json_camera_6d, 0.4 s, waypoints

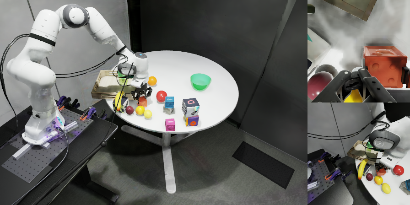R -79 -8 1541, -2 76 65, 93 -23 29, 49. Camera 1039, 1 -76 -65
{"arm": {"position": [-0.079, -0.008, 1.541], "rotation": [-0.369, -0.611, 0.701, 0.929, -0.226, 0.291], "gripper": 0.049}}

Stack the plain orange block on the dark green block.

{"arm": {"position": [-0.093, -0.087, 1.518], "rotation": [-0.604, -0.528, 0.598, 0.797, -0.388, 0.463], "gripper": 0.008}}
